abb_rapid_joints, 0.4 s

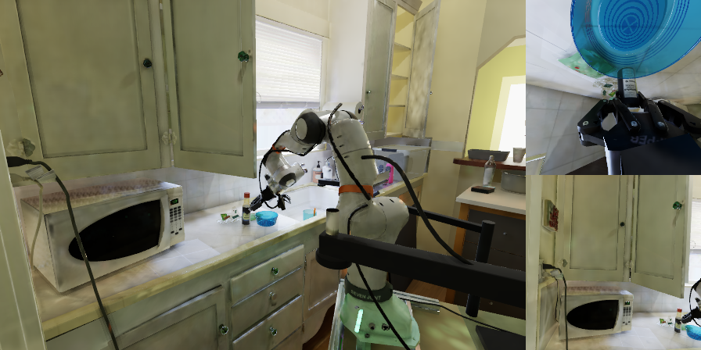R joints -40 24 -4 -112 76 133 -121, 573 -380 79, 72 26 -65, -34 94 0, 44. Camera 8 795 549, 37 -90 -21, -93 -38 0
MoveAbsJ [-40.0,24.0,-4.4,-112.1,76.4,133.1,-121.3], vmax, fine, tool0;
g_MoveTo 44.4;

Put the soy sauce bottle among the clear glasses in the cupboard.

MoveAbsJ [-37.2,14.8,-4.6,-115.8,71.9,135.5,-110.5], vmax, fine, tool0;
g_MoveTo 4.3;
